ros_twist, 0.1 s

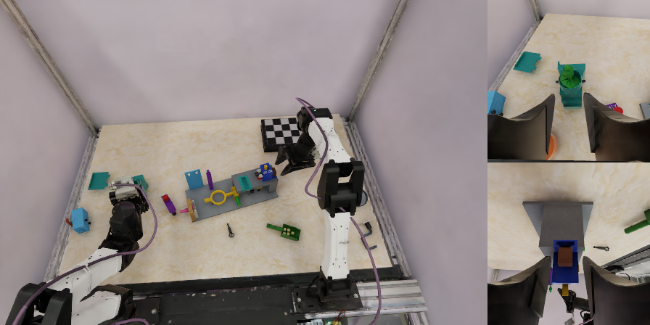R 421 -216 129, -5 27 -96, -97 -24 -1, 46. L 337 301 152, 95 27 -19, 26 -96 -8, 43. Camera -131 -43 983, 56 -3 -83, -6 -100 0

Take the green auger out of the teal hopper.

right_twist: {linear: {x: 0.000, y: 0.000, z: 0.000}, angular: {x: 0.00, y: 0.00, z: 0.00}}
right_gripper: {position: 0.047}
left_twist: {linear: {x: 0.003, y: -0.004, z: 0.008}, angular: {x: 0.01, y: -0.01, z: -0.02}}
left_gripper: {position: 0.043}
